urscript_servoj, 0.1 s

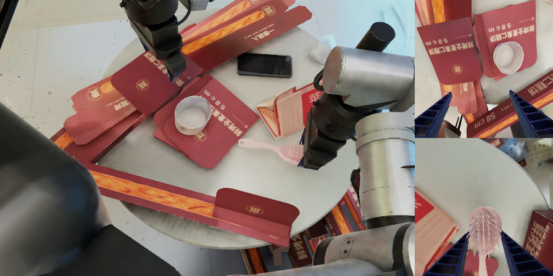R joints -55 -50 41 -76 -70 88 6, 415 -252 90, -2 3 -100, -92 -40 1, 52. L joints -88 46 -69 -97 86 90 36, 371 80 200, 5 3 -100, -33 -94 -4, 95. Camera 70 -250 765, 35 25 -90, 57 -82 0
servoj([-0.9610, -0.8718, 0.7111, -1.3341, -1.2252, 1.5446, 0.1081]) # right
rq_move(127) # right
servoj([-1.5393, 0.7950, -1.2098, -1.6942, 1.5006, 1.5753, 0.6275]) # left
rq_move(20) # left

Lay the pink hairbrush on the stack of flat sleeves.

servoj([-0.9591, -0.8728, 0.7080, -1.3366, -1.2268, 1.5469, 0.1087]) # right
rq_move(144) # right
servoj([-1.5427, 0.8521, -1.1932, -1.7365, 1.5288, 1.5757, 0.6431]) # left
rq_move(19) # left
